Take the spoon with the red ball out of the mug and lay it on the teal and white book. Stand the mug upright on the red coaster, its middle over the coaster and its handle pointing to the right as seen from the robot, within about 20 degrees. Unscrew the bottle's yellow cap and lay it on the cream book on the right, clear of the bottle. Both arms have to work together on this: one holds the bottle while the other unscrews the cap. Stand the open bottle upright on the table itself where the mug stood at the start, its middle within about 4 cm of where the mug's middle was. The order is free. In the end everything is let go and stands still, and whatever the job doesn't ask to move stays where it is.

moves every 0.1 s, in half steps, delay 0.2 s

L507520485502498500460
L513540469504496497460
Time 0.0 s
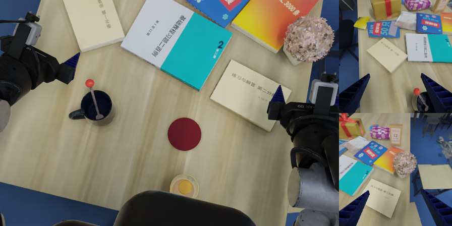C577 R574718318509556582600497492104e559716213 L438724346536561571589501454104e405709236

L527572443505496495461
L531588430509494494480
L533598421507492493492
L530592426507492493500e531482387
L523568445505494495500e499474425
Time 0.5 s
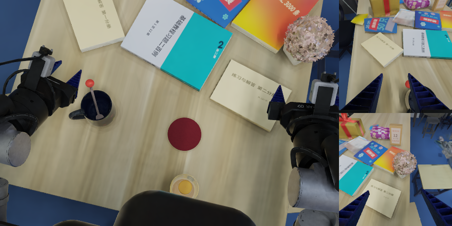C577 R574718318509556582600497492104e559716213 L444741333534553578591501459051e413712218

L513552459
L507524481
L501512492
hold
hold
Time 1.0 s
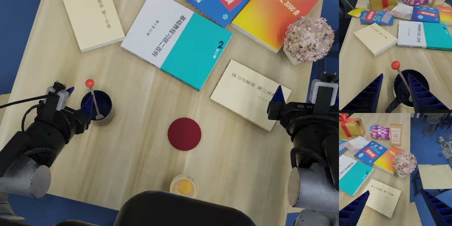C577 R574718318509556582600497492104e559716213 L447751325534550580592501461051e417709204

hold
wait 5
L506506511500500498487
L510512523500500498487
L519518539502500500493
L520526547e492516550
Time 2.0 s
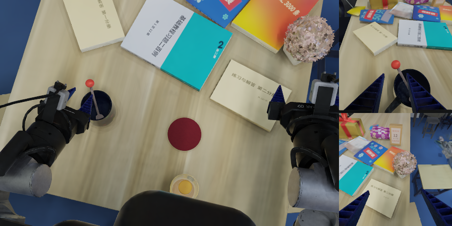C577 R574718318509556582600497492104e559716213 L448753327534551579592500461039e417710207

L519520537e481508544
L510512525
L506504513
L501500506
hold
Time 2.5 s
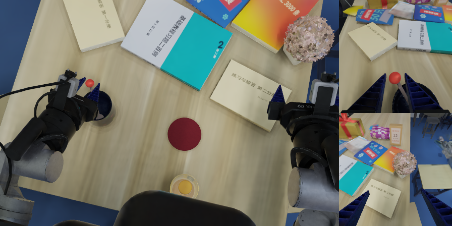C577 R574718318509556582600497492104e559716213 L451757334534550580592500461039e416712214

hold
L500498502
L500498502
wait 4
L500498502500500500462
L500498500500500500462
L500500500500500500477
L500500500500500500481
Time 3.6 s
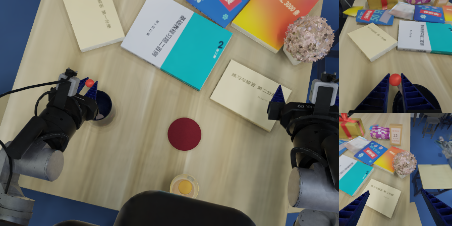C577 R574718318509556582600497492104e559716213 L451757335534550580592500461021e416712215

L500500500500500500481
L500500500500500500481
L498478502
L497458507
L494422515
L495400519
L509398531498494498490e487506553
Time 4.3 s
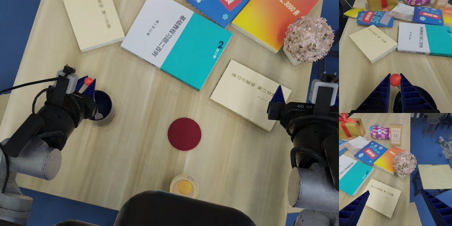C577 R574718318509556582600497492104e559716213 L451750335534551579592499461021e417713218

L523408539493486495490e503512579
L561460550484476491490
L589516558473466486490
L609542554467464483490e609512615
L603546555467462485490e593490614
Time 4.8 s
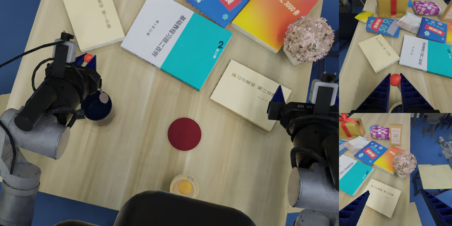C577 R574718318509556582600497492104e559716213 L460737346521560577598490481021e425715236

L601548556467464487490
L603550553467464485490
Re500500500 L560528530480480491490e540470568
L547538524481480493490e525464563
Re500500500 L523534518485482496490e514474546
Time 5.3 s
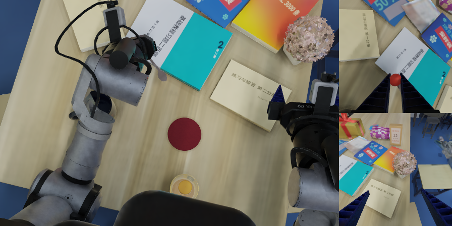C577 R574718318509556582600497492104e559716213 L483748358508577563596477517021e450711261

L549538524483482493490
L534572521478474492490
L528588509478476492490
L504582497483484497490e502470536
L504560497491492497490e491478528
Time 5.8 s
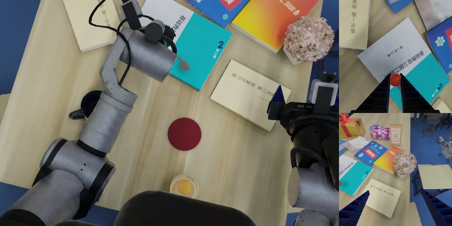C577 R574718318509556582600497492104e559716213 L490764364501587549587475542021e456702273

L494534501
L499518496
L502504500
Le493494509
Le493494509
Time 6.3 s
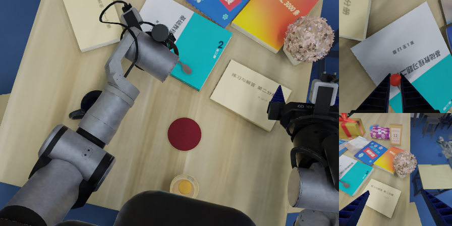C577 R574718318509556582600497492104e559716213 L490772363500589546586476546021e456699277

hold
hold
hold
L502498500498500500540
L502494500498500500540
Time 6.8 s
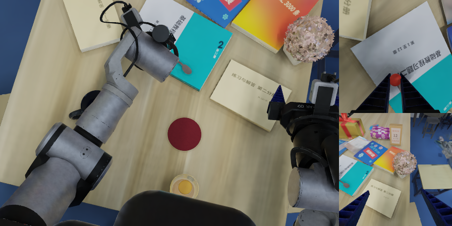C577 R574718318509556582600497492104e559716213 L490772363500589546586476546021e455698278

L501442494495478495540
L500394486490454488540e494478523
L494382477491442483540e486480525
L469400463487438486527
L451444437485434484511
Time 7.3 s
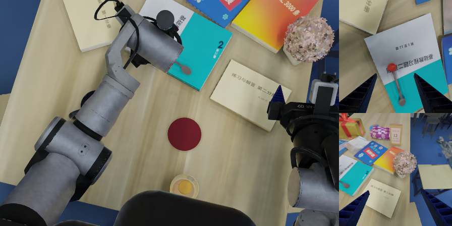C577 R574718318509556582600497492104e559716213 L489756359494592538566475571092e454697280

L436472426487430482500
L428498411483430483500e394516500
L426500413485430482500e329478530
L405506407482428487500e315460522
L402512391477422486500e338470491
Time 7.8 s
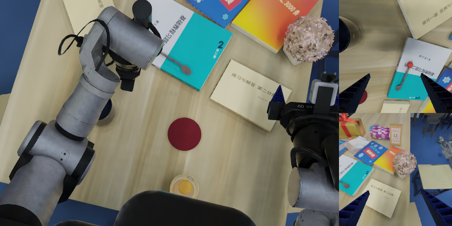C577 R574718318509556582600497492104e559716213 L475747342493598521508480598103e440698278

L404512393477422486500e366486464
L417512405481430485500e395502445
L447514442490456490500
L472518468495478495500
L489510486498492498500e478492492
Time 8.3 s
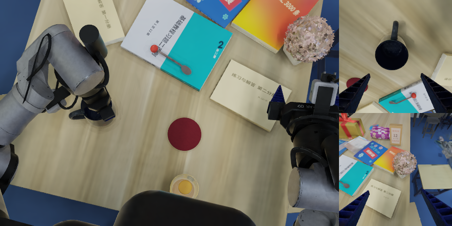C577 R574718318509556582600497492104e559716213 L455750320499600501449499586103e410694275

L495502495e484486503
hold
hold
hold
hold
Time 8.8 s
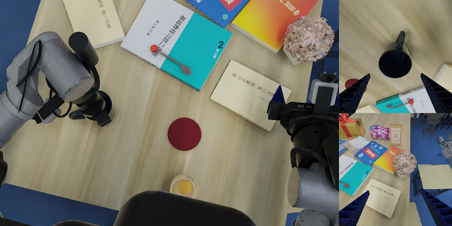C577 R574718318509556582600497492104e559716213 L454752318500600500446500584103e406694272

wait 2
L500514500
L500526500
L497548496
L499560496e487492498
L497564492e486490500
L489558498
L495542497
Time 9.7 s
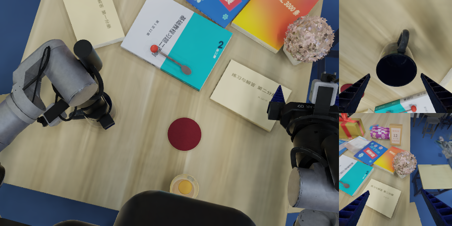C577 R574718318509556582600497492104e559716213 L454763318501600501446500584103e405695271

L497530494
L498516498
L497508496
L499504496
L499504496
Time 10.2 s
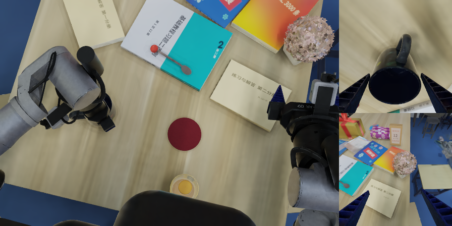C577 R574718318509556582600497492104e559716213 L454768318500600501446500584103e406695270

L499504496
L500504498
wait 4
L498500500500500500460
L500500500500500500460
L500500500500498500460
L500500500500498500460
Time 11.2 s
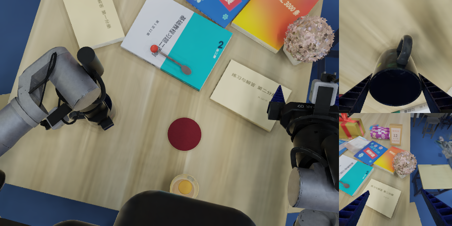C577 R574718318509556582600497492104e559716213 L454769318500600500446500584082e406696270

L500500500500500500460
L500500500500500500460
L500480500500506500490
L500460500500512500490
L515446504502538498490
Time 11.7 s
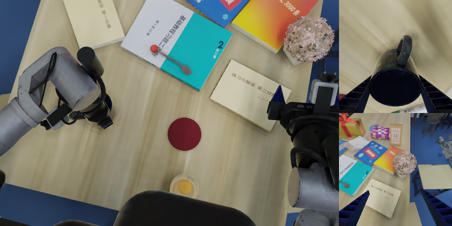C577 R574718318509556582600497492104e559716213 L454768317500600499447500585082e405694271

L529444501502560498490
L540462497502568500490e503462538
L544480494502572500490e511466539
L543490493502574500490
L543494493502572500490
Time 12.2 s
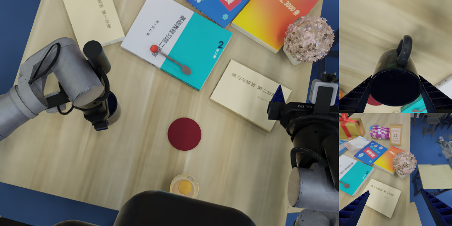C577 R574718318509556582600497492104e559716213 L461759316500600499496501600082e406689277

L545496492502572500490
L545496492500572500490
L545496492500570500490
L545494492500570500490
L547494490500572500490e533478529
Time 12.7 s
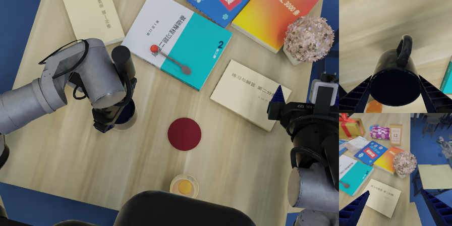C577 R574718318509556582600497492104e559716213 L472758313500600500561500579082e413686284

L547496492502572500490e535478528
L543496493502572500490
L545496490500570500490
L545496492500570500490
L545496492500572498490
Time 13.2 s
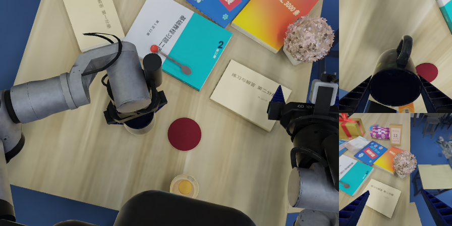C577 R574718318509556582600497492104e559716213 L483758310500600500597500522082e423682290

L545498492500572500490
L545498492500570500490
L547496490500570500490
L543496493502570500490
L545498490502572498490
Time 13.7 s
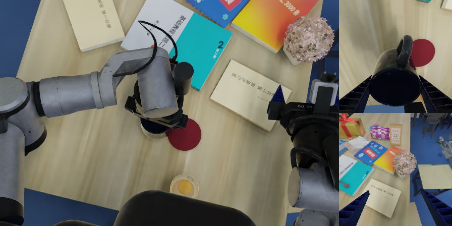C577 R574718318509556582600497492104e559716213 L495758307500600499589500455082e435680293

L543498493500570500490
L545498492500570500490
L545498492502570500490
L539512491500570500490
L537524492500570500490
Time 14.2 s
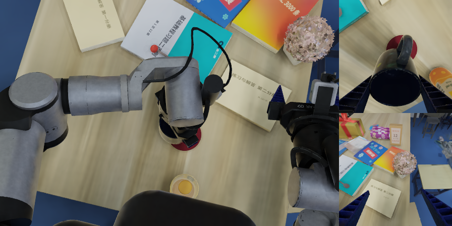C577 R574718318509556582600497492104e559716213 L506759304500600500541500409082e446678294

L520538499500544500490
L507546503502520500490
L494534503502506502490
L498516498
L502504502
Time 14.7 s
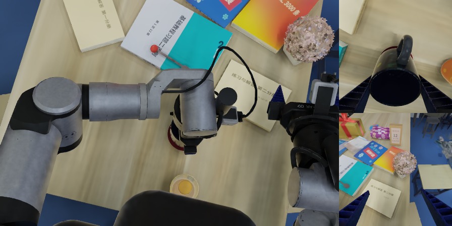C577 R574718318509556582600497492104e559716213 L511768303500600500506500400082e452679293

hold
hold
hold
hold
R500500500500500500460 L500496500500500500522
R500500500500500500460 L500492500500500500522
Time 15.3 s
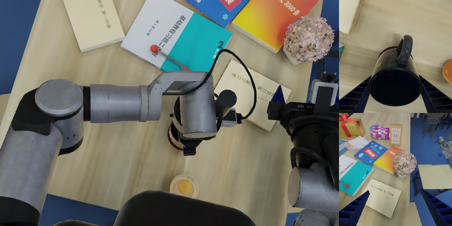C577 R574718318509556582600497492104e560716213 L511768303500600500506500400082e452679293

R500500500500500500471e539492489 L498442498499500496518
R500500500500500500490e550490485 L496394499499500494500
L474408490502502467500
L471458483502502467500
Re545488488 L440474468501502459500
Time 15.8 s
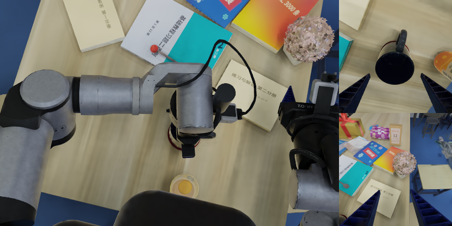C577 R574718318509556582600496492061e565715211 L510753302511599501506500400103e439675293

Re555484487 L442466455503504435500
L414474450502500431500e262492379
L437486430502502427500e308480354
L447496428502500429500
Re533488492 L467510414500500427500e420456414
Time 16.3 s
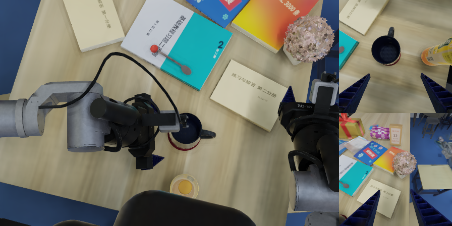C577 R574718318509556582600497492061e569714210 L494747293561579503504501400103e396675277

Re533488492 L484520405502490439500e446578302
L483520450501482459500e497666224
L478514479500478474500e508638261
L461508509500478488500e510574332
L464510512498486498500e504518428
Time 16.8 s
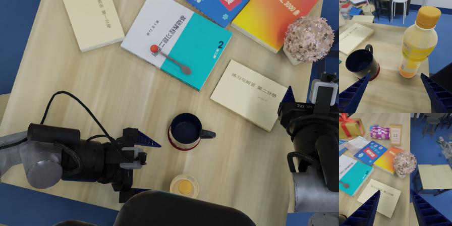C577 R574718318509556582600497492061e572713210 L495747276587550501501500400103e382682250

L491500506
hold
hold
hold
hold
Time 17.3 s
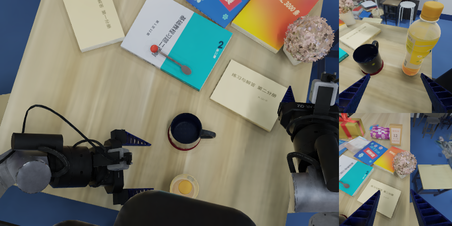C577 R574718318509556582600497492061e573712212 L491748278587549506507499400103e383689232

R490498492489508504500 L499502494500494502500
R479498483479516510500 L500504490500488502500
R460484479470526515500 L504504475498480502500
R450486468457536520500e664350638 L505504469498472502500e505498432
R442480469457536520500e719260643 L506500462498472502500e521506407
R461498440438548517500e687214644 L506502464496472503500
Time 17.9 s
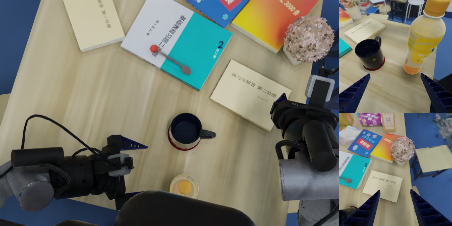C577 R565716314512572569597507477061e576704228 L490750275583552519522500402103e385689223

R465502415426566519500e612224643 L505502469498472498500
R472496399422580518500e550258625 L502504467501472496500
R458488387428586518500e503314601 L504506467504484485500
R434482390442582518500e475378577 L509506468506496475500
R412486400462568515500e461438557 L502516475510506478500
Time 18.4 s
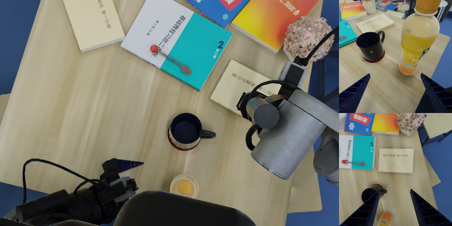C577 R549718301510595529583508445061e594672251 L492750267580548538543499410103e390689207

R400496412480548512500e457482542 L506512479510510478500
R401504420492534510500 L507510483510514478500
R403506421494532511500 L507510483510516476500
R408506425494528511500 L506510485512514478500
R410504428493528509500e452486531 L504510485511512480500e523528537
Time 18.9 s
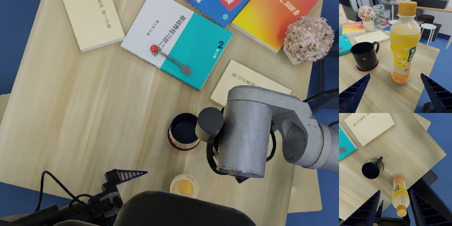C577 R524717277505600504545501411061e585661264 L494752262591524535536498407103e382687231

R434502446495520507500e468468526 L506506489507508485500
R462502468498510502500 L503506493505506491500
R483502485 L504502497501504496500
R495500495e498490502
Re504488501
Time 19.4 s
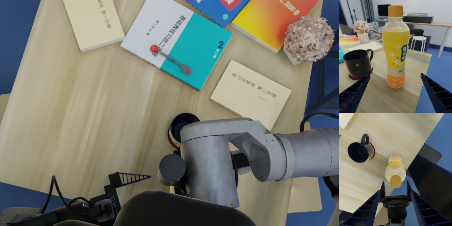C577 R510718265500600499529499404061e577660269 L494754260595511529530500404103e385692239

hold
hold
hold
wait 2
R500506502502500500488 L515502504500500500485
R500514500502500500488 L528504507500500500485
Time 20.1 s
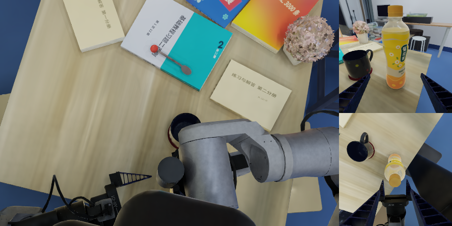C577 R510718264500600500530500405061e577659269 L494753260595511529529500404103e387693240

R498528498500500500493e510484498 L548504518502498498492
R498536498e510482498 L563506524
R504536501 L567506525
R502536500 L563508524
R500526498 L544506519
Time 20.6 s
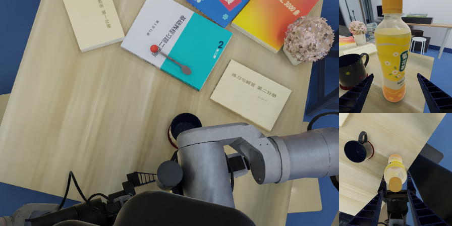C577 R509725265500600501530501405049e578657269 L508755263595510529529500404089e392699240

R500518498e504490499 L527502514
R500510498e504484501 L510502510
R502502502 L503500506
L499502504
L499500504
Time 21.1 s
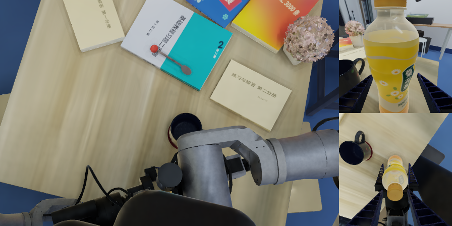C577 R510729264500600500530500405049e578658269 L514756265595510529530500404089e397703240

hold
hold
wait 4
R500500500500500500460 L500500500500500500460
R500500500500500500460 L500500500500500500460
R500500500500500500467 L500500500500500500460
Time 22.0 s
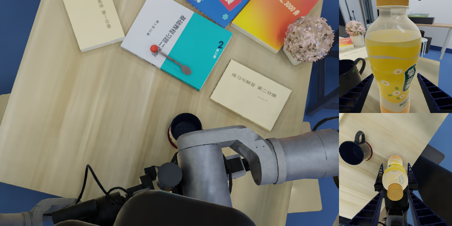C577 R510729264500600500530500405034e578657269 L514756266595510530530500405075e397703240

R500500500500500500473 L500500500500500502460
R500500500500500500473 L500500500500500500460
R500500500500500502473 L500500498500500500460
L500500498500500500460
R500500500500472500490
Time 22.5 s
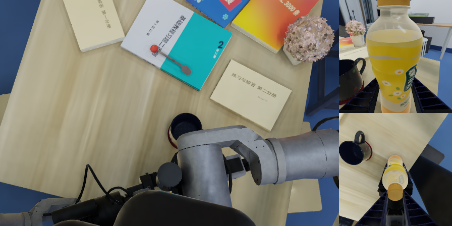C577 R509729264500600500530500404029e578657269 L514756266595510530530500405056e397703240

R500500502500444500490
R500500502500420500490
R500498500500402500490
R500498500500398500490
R500498502500398500490
